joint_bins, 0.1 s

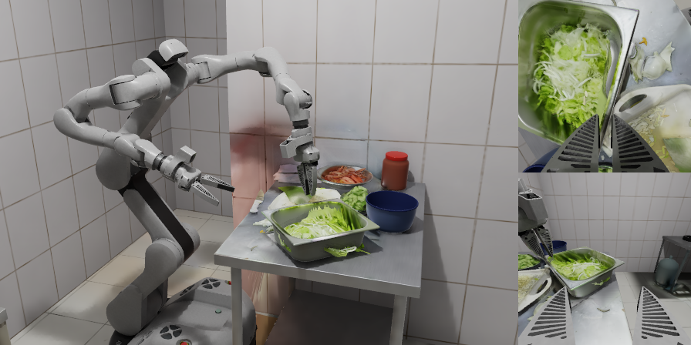R joints -127 3 9 -162 6 -16 5, 341 -268 184, 94 -1 -35, -1 -100 1, 119. L joints -54 13 114 -82 -25 31 -58, 584 -41 146, 19 -8 -98, -82 53 -21, 20. Camera 972 -1673 828, -32 88 -34, 94 34 0

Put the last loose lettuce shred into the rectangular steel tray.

128 128 128 128 128 128 128 252 126 134 129 119 124 135 128 46
